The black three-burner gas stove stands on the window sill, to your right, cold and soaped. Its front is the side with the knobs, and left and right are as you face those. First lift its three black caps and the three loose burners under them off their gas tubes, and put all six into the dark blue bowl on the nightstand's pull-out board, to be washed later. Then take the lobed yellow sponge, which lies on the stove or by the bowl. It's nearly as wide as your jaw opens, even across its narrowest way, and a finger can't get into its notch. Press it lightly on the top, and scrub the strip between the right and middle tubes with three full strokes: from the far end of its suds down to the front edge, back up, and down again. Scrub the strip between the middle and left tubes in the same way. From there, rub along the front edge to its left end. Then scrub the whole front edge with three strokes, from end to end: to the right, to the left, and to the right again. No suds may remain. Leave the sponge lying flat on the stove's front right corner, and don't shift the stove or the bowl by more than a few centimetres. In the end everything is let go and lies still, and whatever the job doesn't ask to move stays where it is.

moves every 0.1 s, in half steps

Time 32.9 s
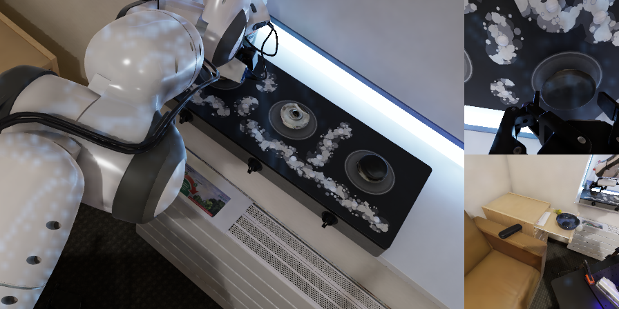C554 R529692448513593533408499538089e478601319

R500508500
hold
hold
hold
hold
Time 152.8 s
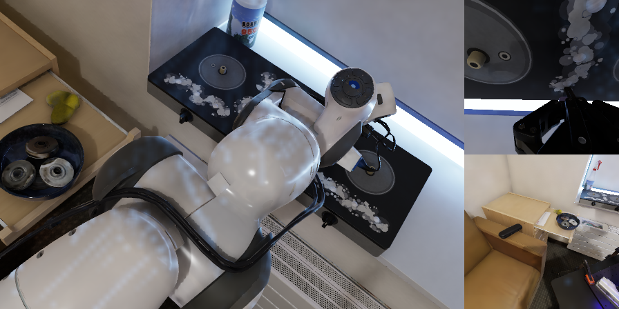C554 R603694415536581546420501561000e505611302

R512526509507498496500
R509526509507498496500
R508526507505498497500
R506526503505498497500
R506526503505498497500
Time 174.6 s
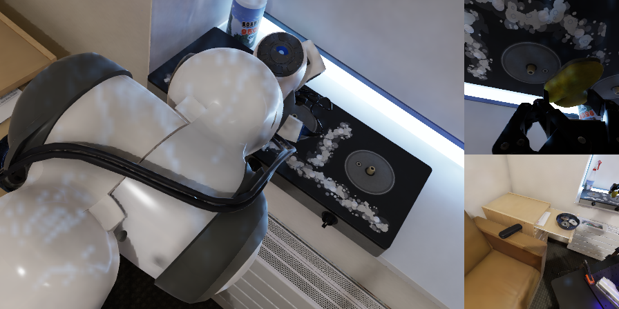C554 R557682420521582553406503533065e495577298

R593500510509516500490
R596502508509518500490
R599502509509518500490
R607502507509520500490
R592502508507516501490
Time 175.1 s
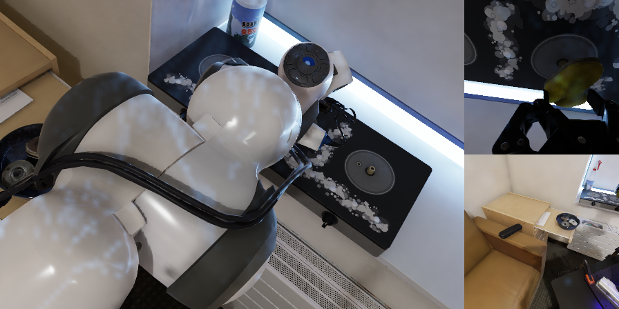C554 R573682418527580553409502542065e499583298

R595502506506516499490
R600502506508518498490
R609502506508520498490
R592504508508518498490
R594504509509518500490
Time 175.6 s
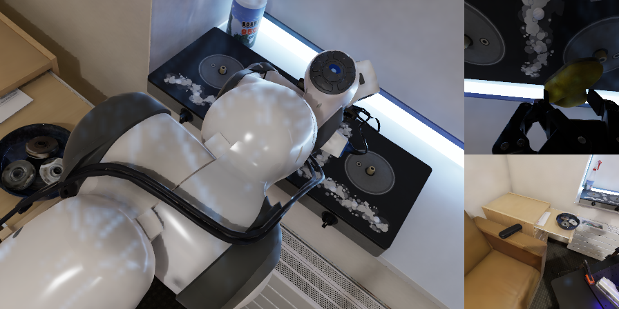C554 R588682416532579552414502551065e502591299

R599506509509522500490
R596504508509522500490
R590516509508516498490
R577530514505510497490
R556548519505506497490
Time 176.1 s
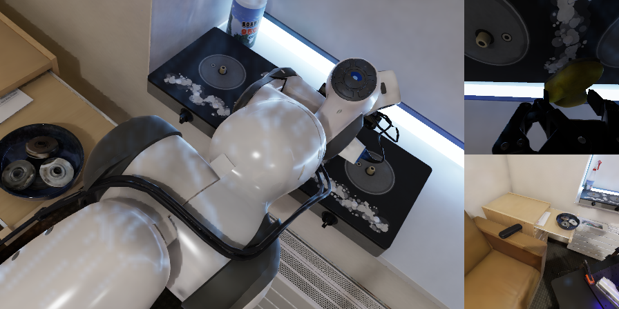C554 R601685415536579550419500559065e504601301

R543560520505504497490
R529564516505502497490
R519560514504502495490
R517540514504500495490
R512538509504500495490
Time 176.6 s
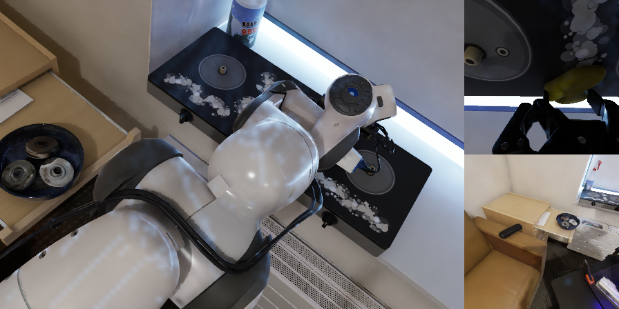C554 R604694416537578550420499560065e505612302

R510540506
R508546502
R508546502
R504546500
R503546498
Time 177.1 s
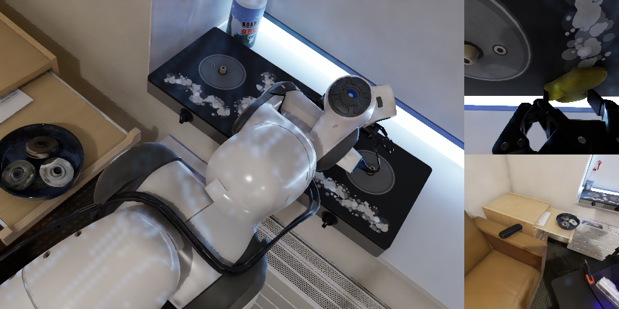C554 R604694417538577551420499560065e505614302

R503546496
R503546496
R503546496
R503546496
R503532498
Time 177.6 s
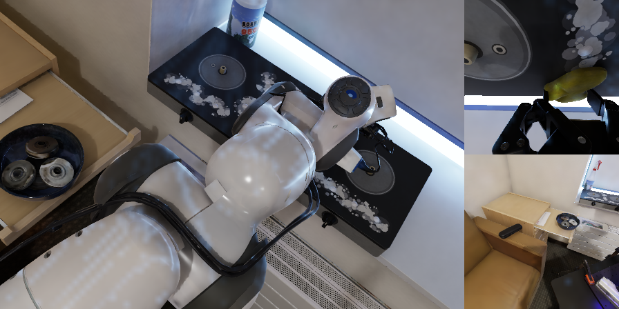C554 R605694418538577551420499560066e505615303

R505520502
R505520502
R504522500
R504522500
R504522500
R504522500
R504522500
R504522500
R504522500
R485524477
R467526452
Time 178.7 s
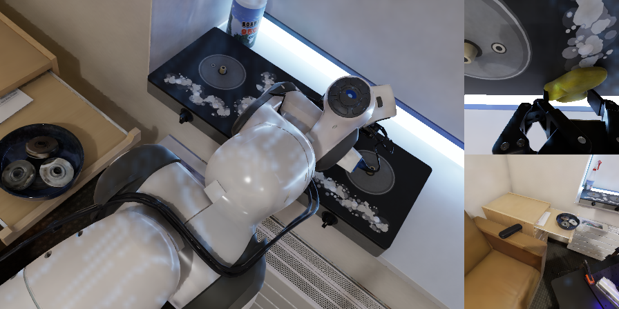C554 R605694418539576552420500560066e505614302

R448528428
R446528424
R433532405492498507490
R424534391490500508490
R416534382490500508490
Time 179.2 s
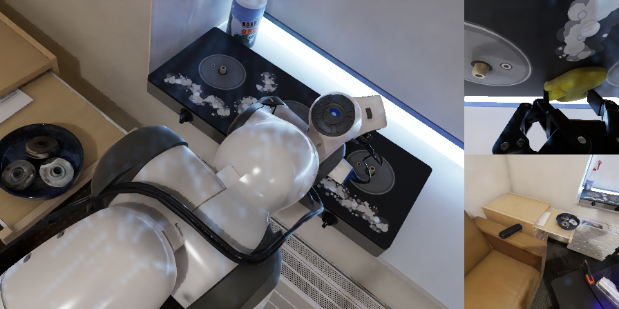C554 R599693411541573555420500560065e506602299

R424536391489500509490
R421536386489500509490
R417536384489500509490
R413536377490500506490
R423536390490500506490
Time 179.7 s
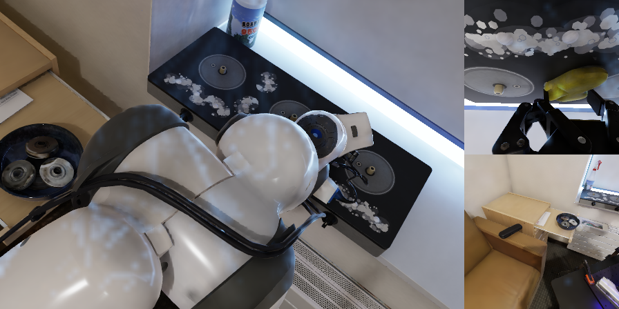C554 R590693399541573555420500560065e504588295

R419536387490500506490
R417536384489500509490
R413536377490500508490
R424536391490500508490
R430536404490500506490
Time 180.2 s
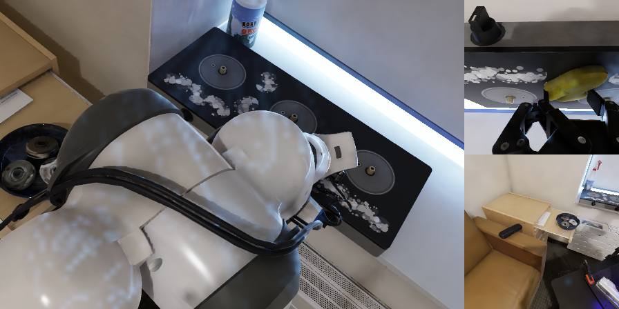C554 R581693387541573555420500560065e502579290

R437536416490498506490
R450536431490498506490
R462536444490498508490
R489534476490498506490
R513530507491498505490
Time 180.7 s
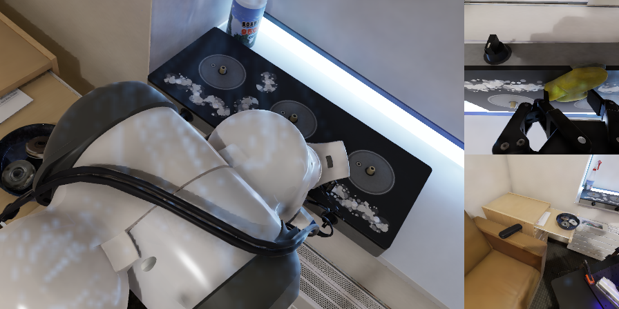C554 R576693382540574554420500560065e501575289

R533526534493498504490
R538522539495500503490
R551522559
R561526573
R573528585
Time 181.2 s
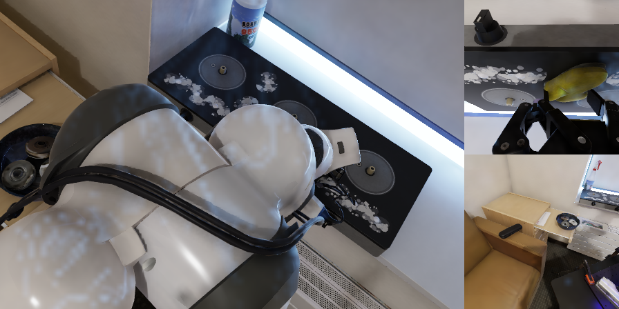C554 R581693389538577552420500559065e502578291

R563528572
R567528575
R571528577
R577528585
R565528571
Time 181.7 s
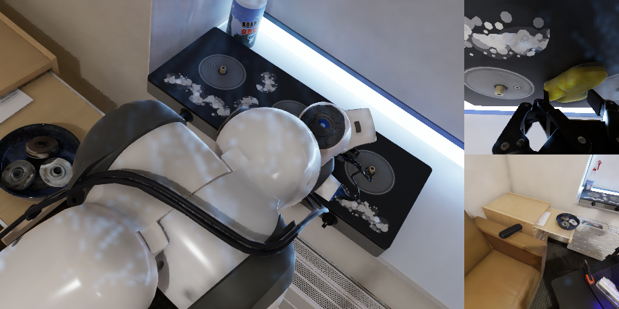C554 R591693401538577551419500559065e504589295

R569528574
R571528577
R577526585
R566528573
R557528562
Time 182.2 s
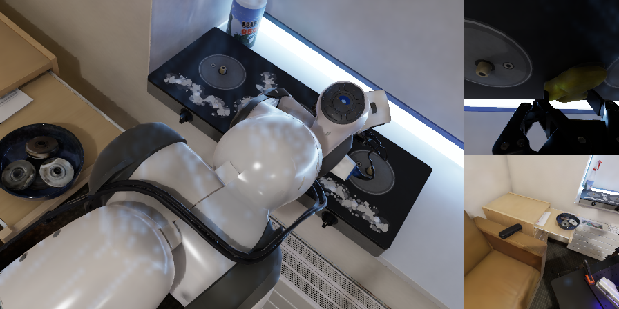C554 R600693412537578551420500560065e505603300

R549528551
R537526534
R526524522
R499528489
R475530459
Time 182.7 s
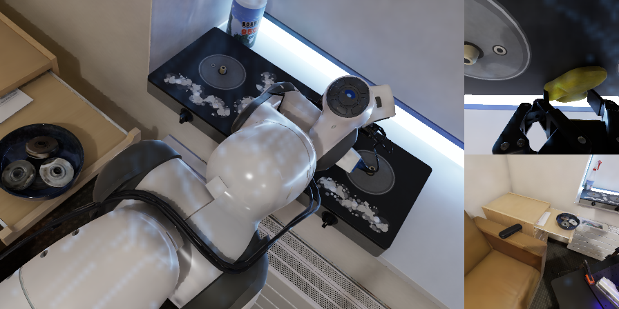C554 R604694417539576552420500560065e505612302

R454530434
R451530429
R438530409492498507490
R427532394490500508490
R419534383490500508490
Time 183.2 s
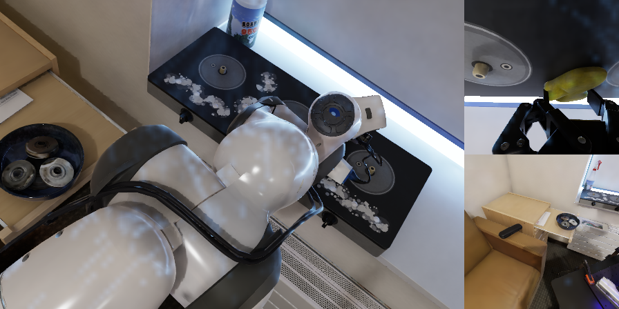C554 R599693411541573555420500560065e505601299

R425536393489500509490
R422536388489500509490
R417536384489500509490
R413536377490500508490
R424536391490500508490
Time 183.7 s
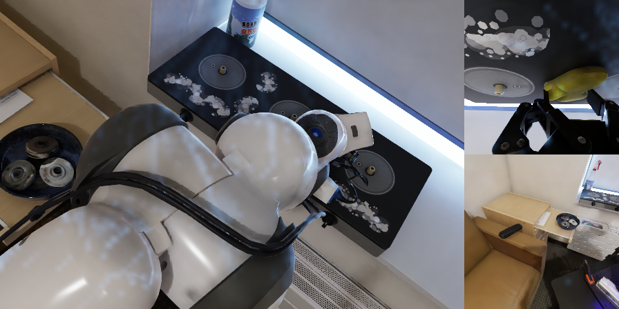C554 R590693399541573555420500560065e504588295

R420536389490500508490
R416536386490500508490
R409536381490500506490
R418536394490500508490
R429536405490498508490
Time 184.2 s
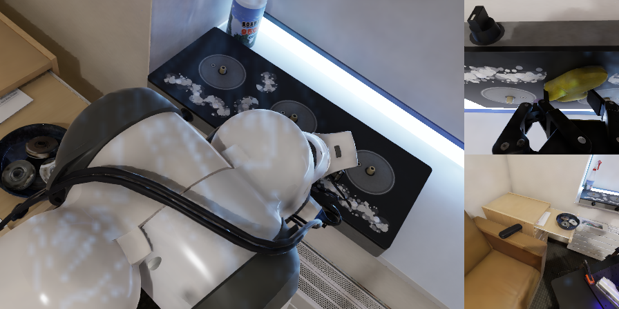C554 R580693387541573554420500560065e502578291

R439536415490498508490
R450536431490498506490
R460536444491498505490
R473514467491498505490
R483490486491498505490
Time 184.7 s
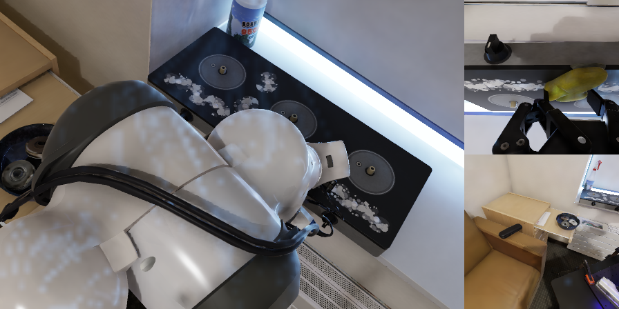C554 R576693382540574554420499560065e500574289

R487466526491498505490
R488444561493498504490
R486446590
R488456603
R489476604
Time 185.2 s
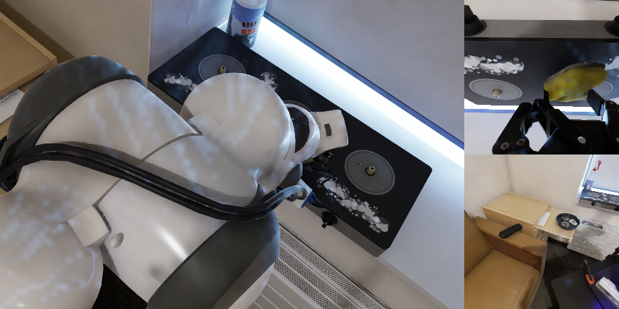C554 R572687393537577552419500558065e495572293

R500490573
R505498575
R508504580
R509504594
R510502579
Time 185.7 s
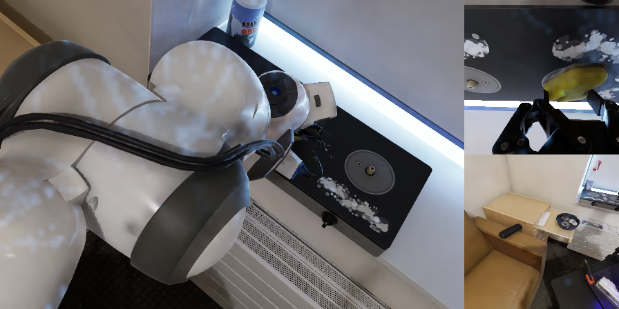C554 R568685406537578551419500559065e490575301

R505502587
R505502591
R505502600
R507502583
R506502588504504495490
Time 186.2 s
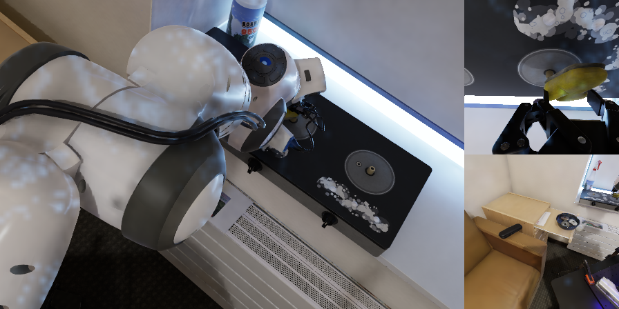C554 R565685420537578551419500559065e486582308

R506504593
R503502604
R505502587
R503502592
R505504596
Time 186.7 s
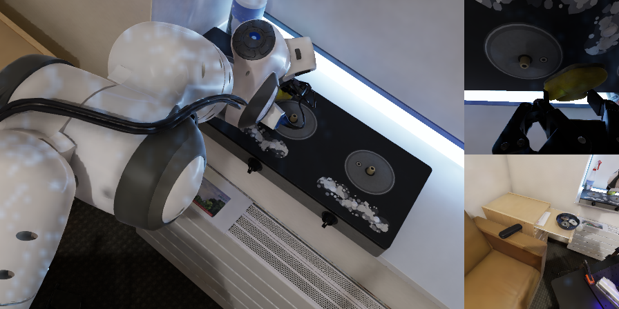C554 R562686433537578550420500559065e482591314

R505502596
R506516593
R505526582
R509530566
R513536548
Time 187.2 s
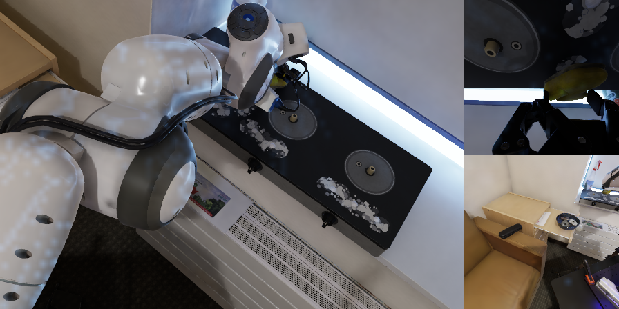C554 R561689445538578550420501560065e481603318

R515534535
R515530526
R513524523
R512514518
R511514515
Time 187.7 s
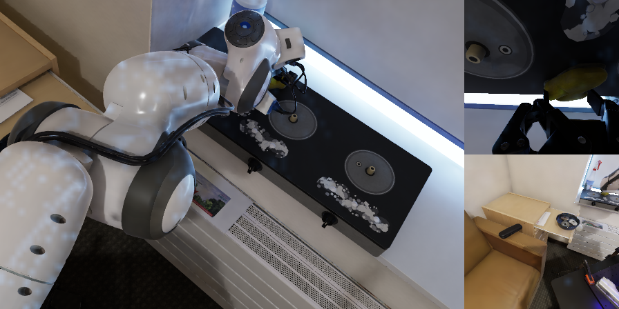C554 R562693447539577550420501560065e482612319

R509518511
R509522509
R508526507
R507526505
R506524503
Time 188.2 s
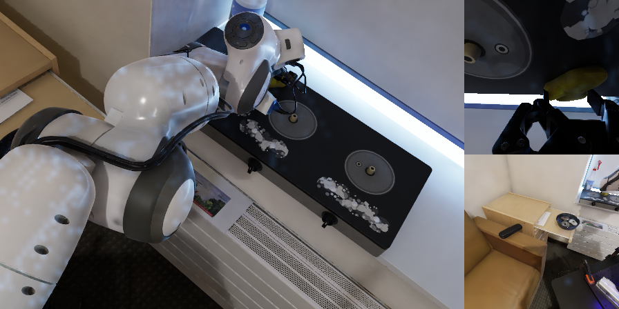C554 R562694448539577551420501560065e482614319

R505524502
R505524502
R505524502
R504524500
R504522500
